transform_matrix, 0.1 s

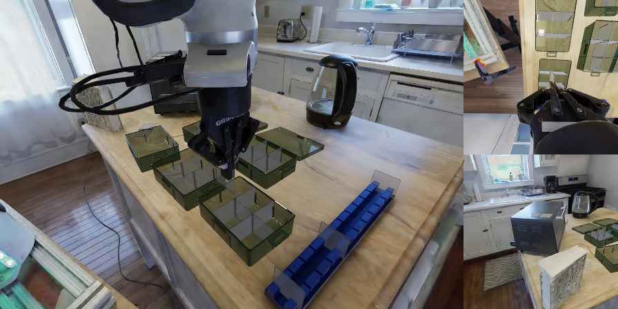R 284 -375 137, 0 1 -100, 96 -28 0, 2. Camera 9 -560 384, 71 45 -54, 52 -85 -4
matrix: 0.284 0.959 0.004 0.284 0.959 -0.284 0.015 -0.375 0.016 0.000 -1.000 0.137; gripper: 0.002

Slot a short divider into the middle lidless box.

matrix: 0.308 0.951 0.018 0.300 0.952 -0.307 -0.009 -0.343 -0.003 0.020 -1.000 0.132; gripper: 0.000
